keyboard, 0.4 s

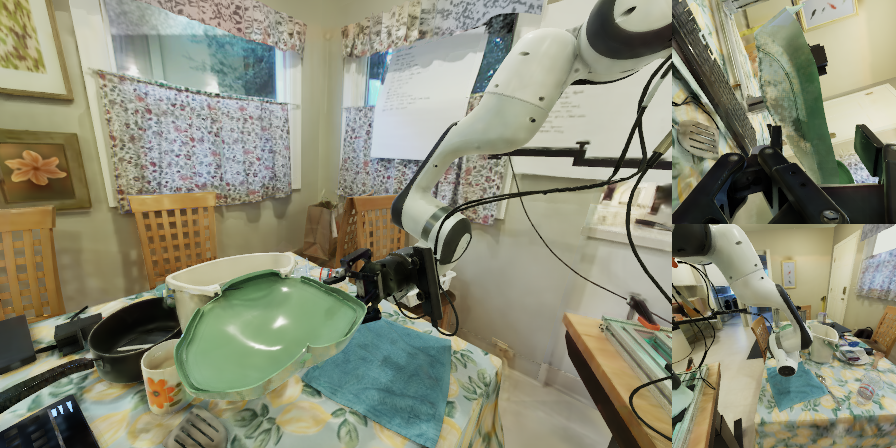R 4 255 416, -81 5 -59, -21 -95 21, 54. Camera 481, 1 27 96, 100 -4 0

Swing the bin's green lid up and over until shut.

> a7 r35 w10 k14 e1 l10
